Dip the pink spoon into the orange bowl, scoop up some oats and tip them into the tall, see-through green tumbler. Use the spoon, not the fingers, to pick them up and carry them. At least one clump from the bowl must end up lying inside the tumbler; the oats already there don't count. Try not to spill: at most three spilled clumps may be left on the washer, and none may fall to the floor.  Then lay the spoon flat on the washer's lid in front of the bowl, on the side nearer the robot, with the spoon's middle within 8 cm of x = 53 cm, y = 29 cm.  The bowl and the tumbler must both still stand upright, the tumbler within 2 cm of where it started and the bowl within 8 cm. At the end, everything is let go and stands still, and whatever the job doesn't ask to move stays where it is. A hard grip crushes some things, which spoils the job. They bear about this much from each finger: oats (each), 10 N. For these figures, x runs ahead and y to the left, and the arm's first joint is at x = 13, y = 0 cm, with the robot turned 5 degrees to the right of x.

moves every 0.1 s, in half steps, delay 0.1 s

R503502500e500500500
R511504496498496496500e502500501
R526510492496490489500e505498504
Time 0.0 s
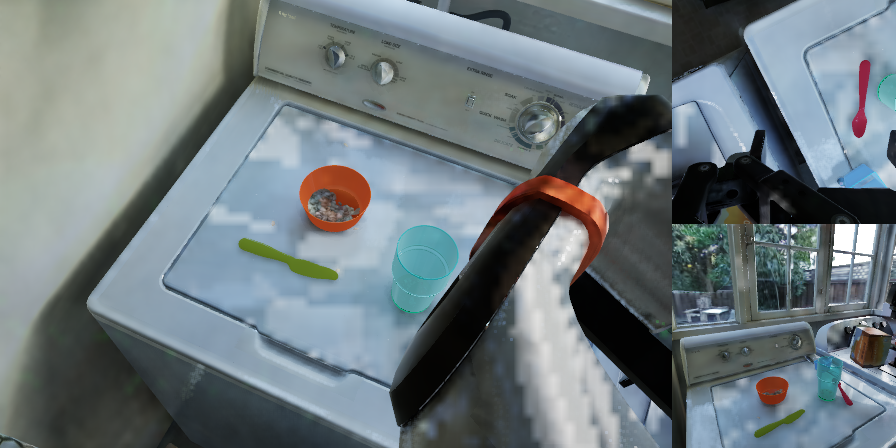C558 R567640303492599506435490576088e484560218

R544516485492484484500e509498504
R560522483488476476500e512496507
R574526480486468472500e516496509
R584526480482462467500e520494510
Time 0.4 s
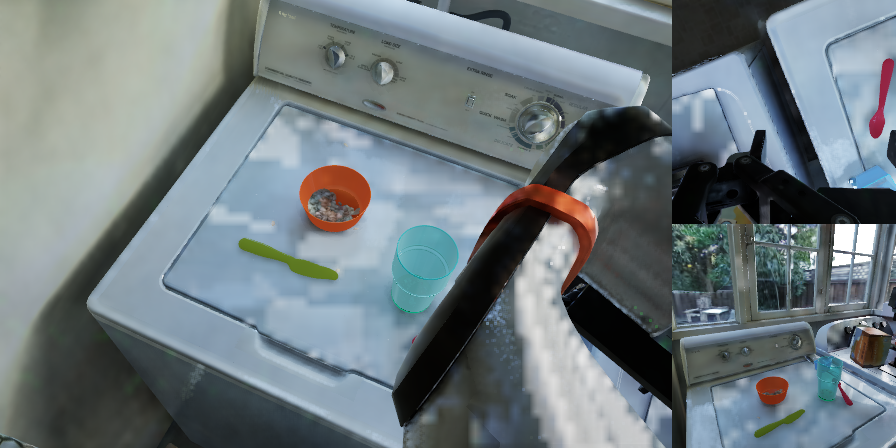C558 R572642300500600501429499571088e485560219

R592526484480454463500e522494511
R598522488477446461500e524494511
R598520496474438461500e526494515
R598518506471430461500e528494516
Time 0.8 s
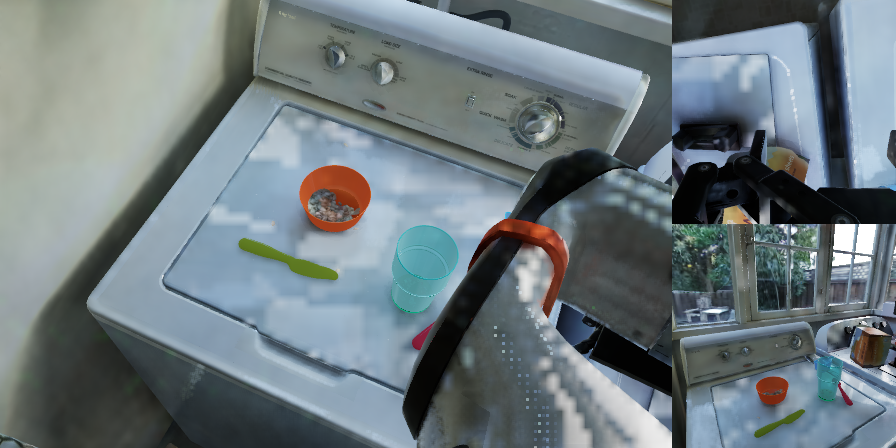C558 R586645298520598491417521552088e488559221

R595516516467424461500e530494517
R589514528464416461500e530494520
R577516544461410461500e530494520
R561518558459404465500e530494523
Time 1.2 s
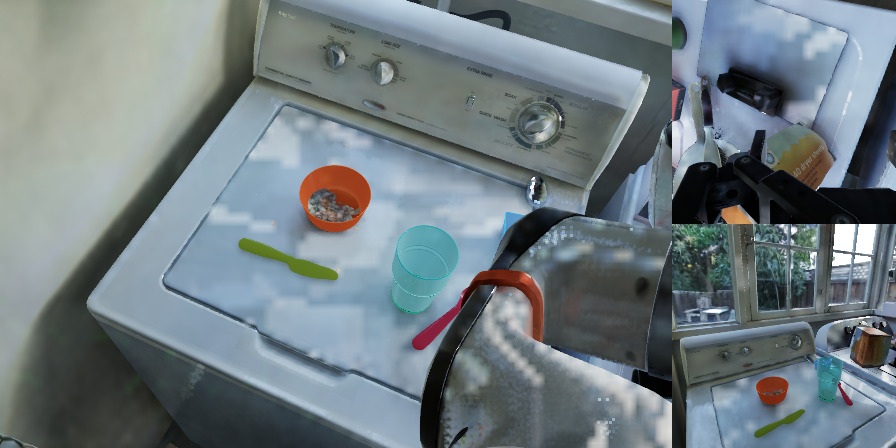C558 R600647300545589487412546512088e492558224

R543522569457400468500e530494523
R525528581454396471500e530496523
R504536585453392473500e529496524
R482546588452390477500e529496524
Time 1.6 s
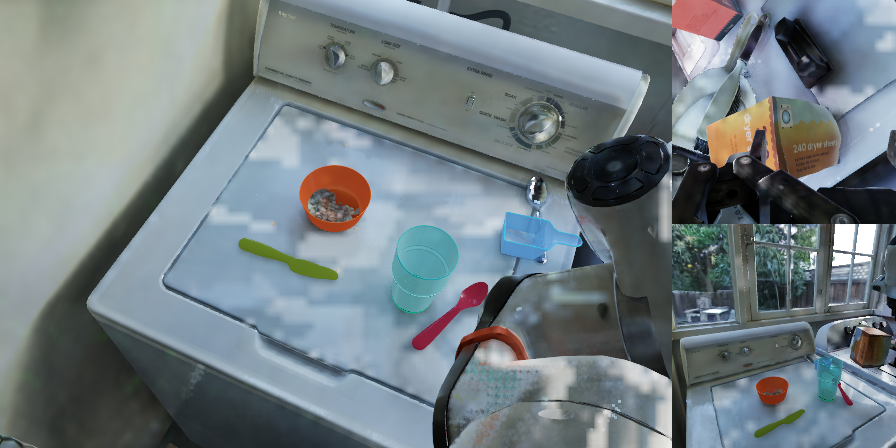C558 R607650310564576497430557458088e496557228

R460558587450388480500e528498526
R439568582450388483500e528498526
R421574573451390486500e528498526
R406582560451392489500e525500526
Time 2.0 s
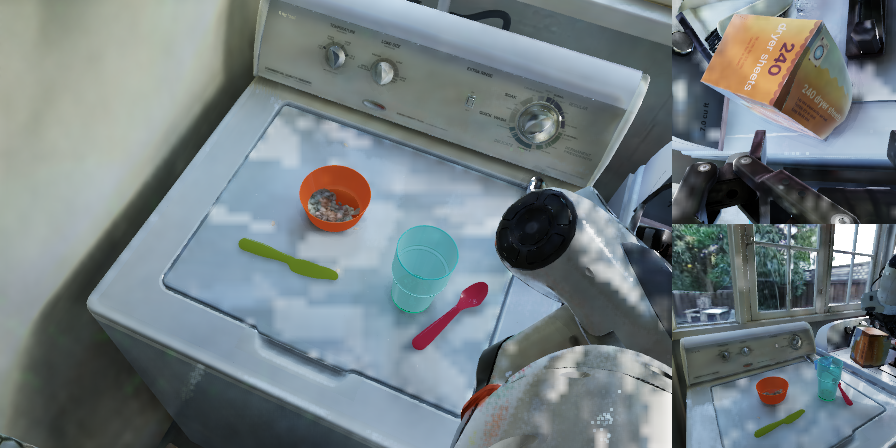C558 R601659324569570517474546415088e500556232

R394584546454394491500e524500525
R387586531455398494500e522500524
R385586514458404496500e520500523
R384582499461410499500e519500522
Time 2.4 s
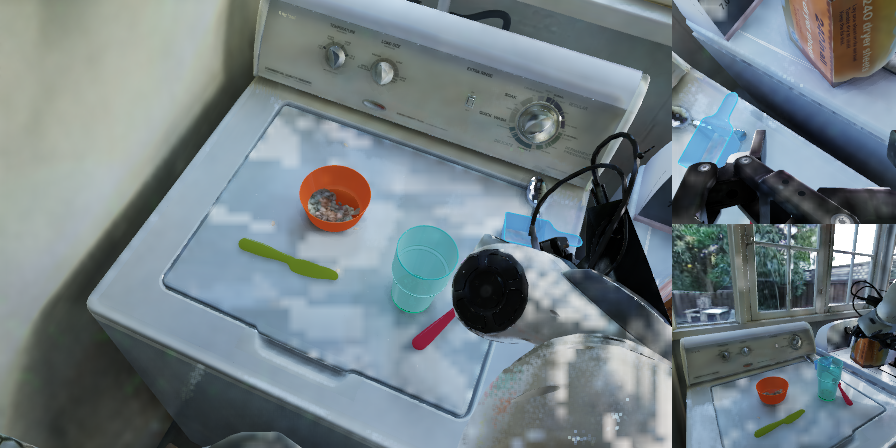C558 R584673331558574535527523406088e503556237

R388576486464416501500e517502520
R395568477467422501500e514502518
R407558471472430501500e514502515
R418548469476440502500e510502513
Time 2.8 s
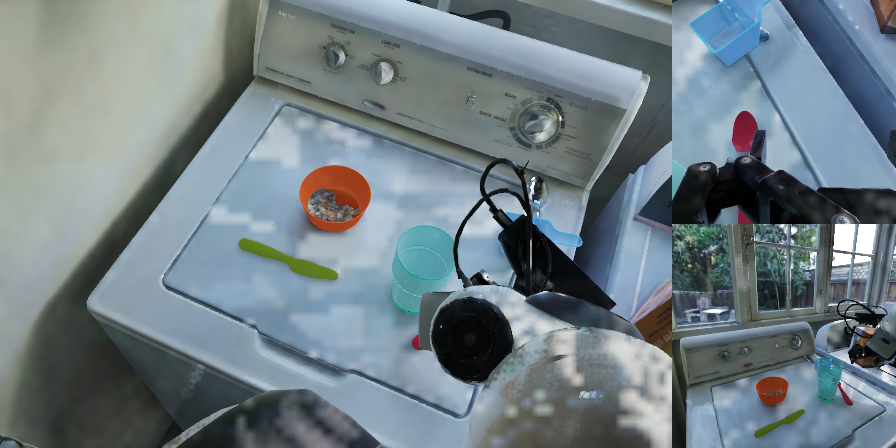C558 R567685329541581542564507424088e506556240

R433538470480450503500e510502510
R447528473485462504500e507500508
R464518481490474503500e505500504
R480508487495484504500e504500501
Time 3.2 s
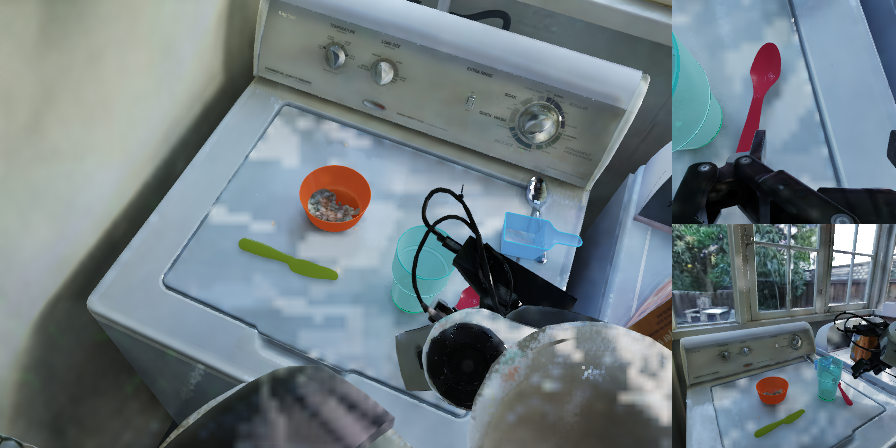C558 R557691325531586542580500441088e507556242

R490502493499490502500
R494498495499494502500
R497496498
R496496499
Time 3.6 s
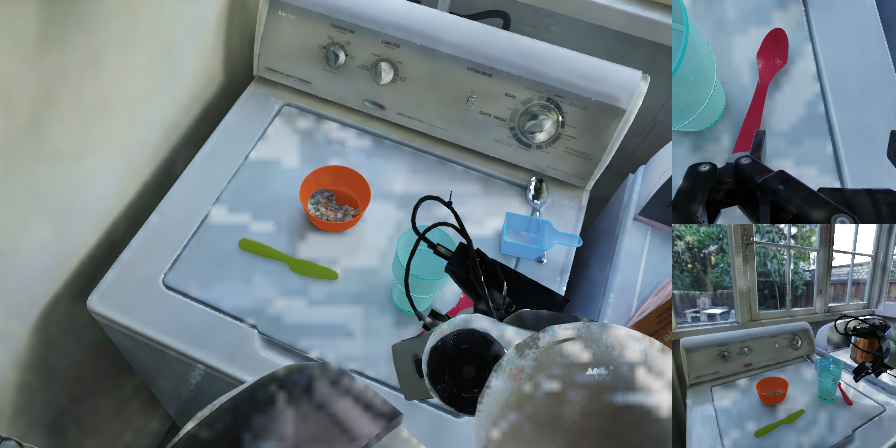C558 R556692324529586541583499444088e508556242

R497496498
R498496499
hold
hold
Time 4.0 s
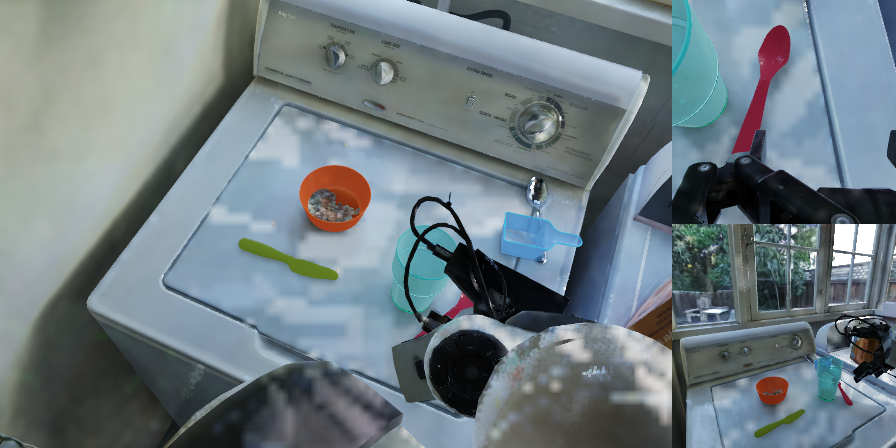C558 R555692324527587541584500445088e508556242

R500496503
R500498503
hold
hold
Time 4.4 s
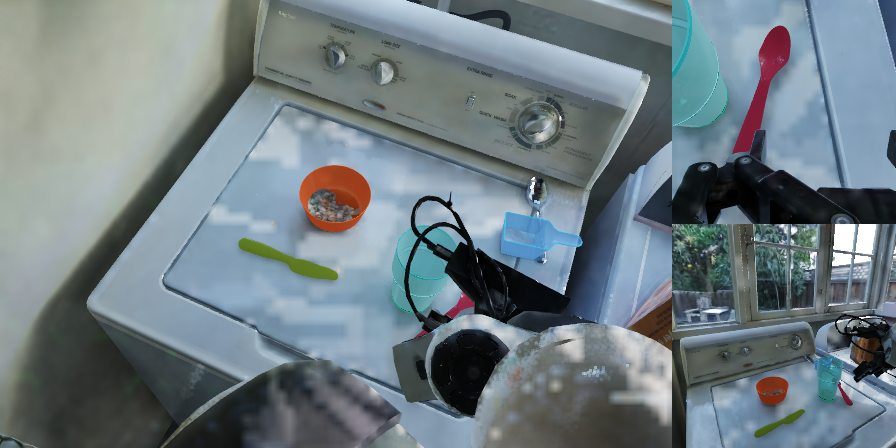C558 R555692324527587542584500445088e507556242

hold
Re496500512
Re493500522
Re491500533
R505498506e490500537
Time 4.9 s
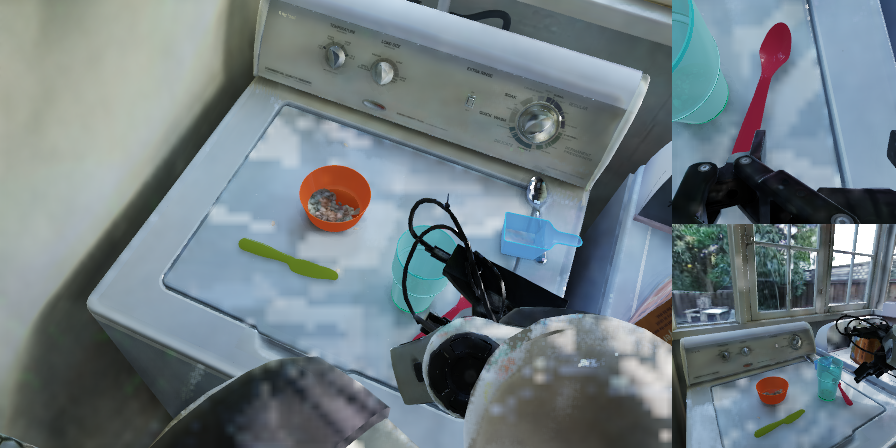C558 R555692323527587542584500446088e507556243

R507500508e494502535
R505504506
R506506502
R505504496
